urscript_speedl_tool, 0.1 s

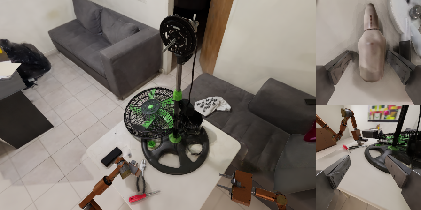R 333 1010 273, -90 21 38, 39 -1 92, 50. L -193 1170 385, 9 98 15, 87 0 -49, 52. Base. Head 0 60. Camera 1187, -1 78 63, 100 2 0

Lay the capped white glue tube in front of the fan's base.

speedl(in_tool([0.000, 0.000, 0.000, 0.00, 0.00, 0.00]), a=5) # right
rq_move(101) # right
speedl(in_tool([-0.002, -0.001, 0.005, 0.00, 0.00, 0.00]), a=5) # left
rq_move(98) # left
set_base([0.000, 0.000, 0.00])
set_head([0.00, 0.00])
